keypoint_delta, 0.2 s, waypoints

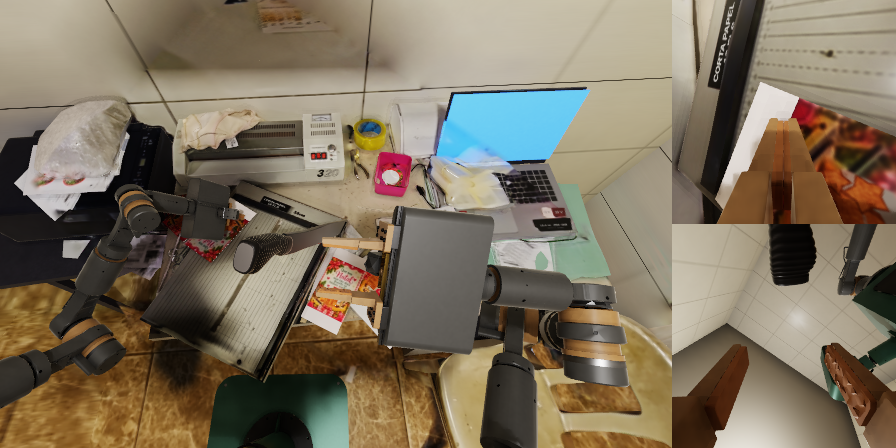R -3 295 116, -99 -13 6, -12 57 -81, 43. L -263 736 438, 52 80 31, -12 43 -89, 0. Camera 793, 0 87 49, 100 0 0

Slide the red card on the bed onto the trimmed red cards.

R500501499501497505500502497 L469499512498502500498502500
